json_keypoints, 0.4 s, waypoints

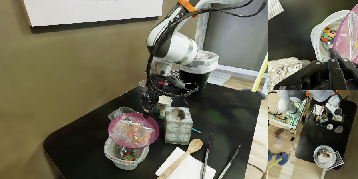R 509 224 174, -8 47 -88, -18 86 48, 2. Camera 186 594 553, 64 -61 -46, -70 -72 -3
{"arm": {"points": [518.9, 167.1, 279.0, 510.9, 214.3, 168.4, 507.0, 233.5, 179.1]}}

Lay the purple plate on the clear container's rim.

{"arm": {"points": [544.5, 185.9, 272.1, 535.5, 234.4, 162.3, 532.4, 251.7, 172.0]}}
